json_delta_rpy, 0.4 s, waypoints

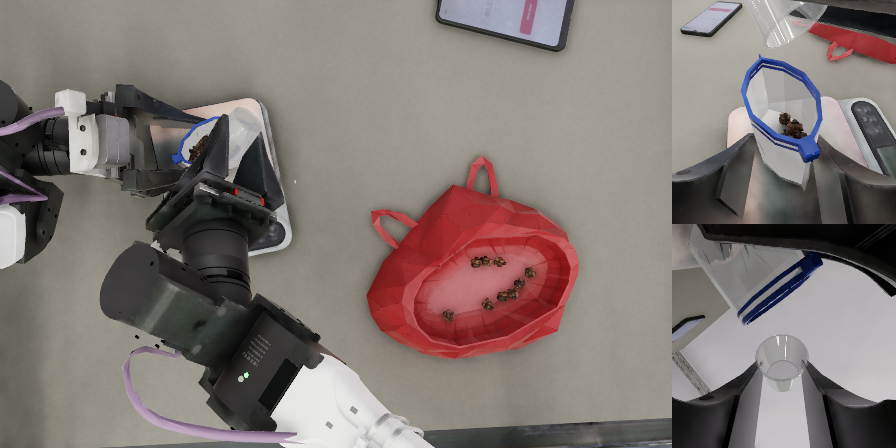R 393 48 146, 84 10 -54, 27 78 57, 34. L 396 86 57, 6 -100 -3, -100 -6 0, 49. Camera 302 0 706, 2 -9 -100, 2 -100 9

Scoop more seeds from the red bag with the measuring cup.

{"right": {"position": {"x": -26.4, "y": -65.4, "z": 6.9}, "rotation": {"roll": 4.4, "pitch": 13.2, "yaw": -3.1}, "grip": 0.27}, "left": {"position": {"x": 0.5, "y": 0.0, "z": 0.2}, "rotation": {"roll": -0.1, "pitch": -0.2, "yaw": -0.2}, "grip": 0.48}}
